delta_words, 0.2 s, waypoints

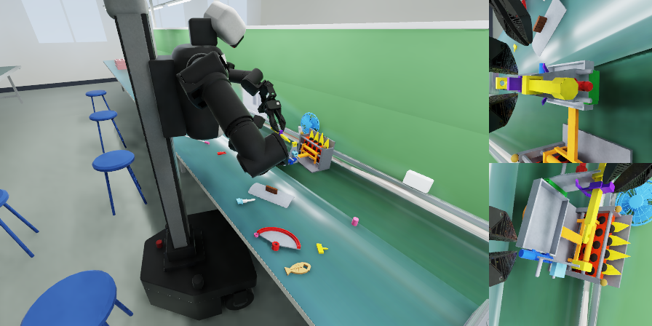R 153 527 947, 71 54 45, 59 -10 -80, 10. L 188 459 1104, 28 70 -66, 92 1 40, 22. Camera 647, 0 51 86, 100 0 0

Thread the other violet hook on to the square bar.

R right 0 tipaway 0 open 1 L right 0 tipaway 0 open 9
